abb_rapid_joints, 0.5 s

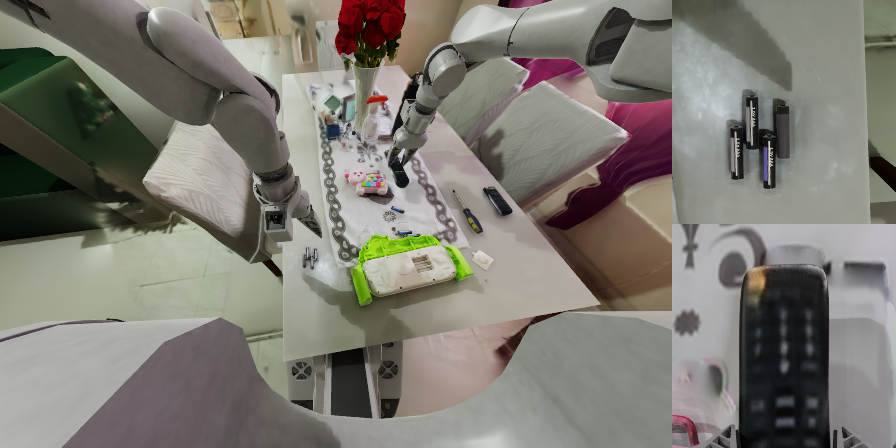R joints 49 -32 -119 -60 144 -56 -32, 641 -218 75, 20 4 -98, 8 -100 -2, 45. L joints -89 38 149 -143 -5 -2 -48, 297 134 122, 0 1 -100, -8 100 1, 118. Base. Head 0 58. Camera 47 24 588, 52 0 -85, -1 -100 -1
T_ROB_R: MoveAbsJ [48.8,-32.5,-119.1,-60.3,143.7,-55.8,-32.4], vmax, fine, tool0;
T_ROB_R: g_MoveTo 45.4;
T_ROB_L: MoveAbsJ [-89.0,37.8,149.5,-143.0,-5.0,-2.1,-47.9], vmax, fine, tool0;
T_ROB_L: g_MoveTo 117.9;
Set_base [0.0,0.0,0.0];
Set_head [0.0,57.7];

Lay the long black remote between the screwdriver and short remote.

T_ROB_R: MoveAbsJ [53.2,-54.1,-119.5,-79.3,132.5,-56.3,-30.0], vmax, fine, tool0;
T_ROB_R: g_MoveTo 38.3;
T_ROB_L: g_MoveTo 120.0;
